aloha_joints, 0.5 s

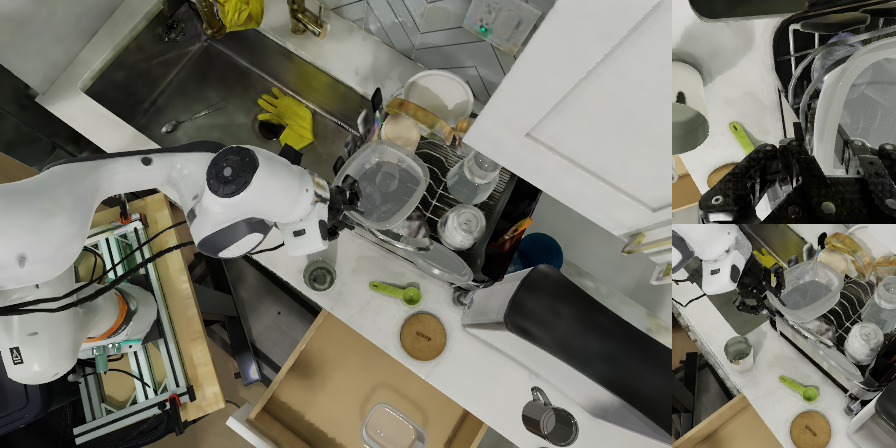R joints -7 -13 5 -140 -11 155 64, 571 -28 393, 46 -11 -88, 76 57 32, 31. Camera 473 -203 1171, 8 22 -97, 94 -34 0
[-0.119, -0.234, 0.082, -2.440, -0.187, 2.713, 1.124, 0.35]

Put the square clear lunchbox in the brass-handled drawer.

[-0.122, -0.223, 0.086, -2.425, -0.191, 2.707, 1.128, 0.36]
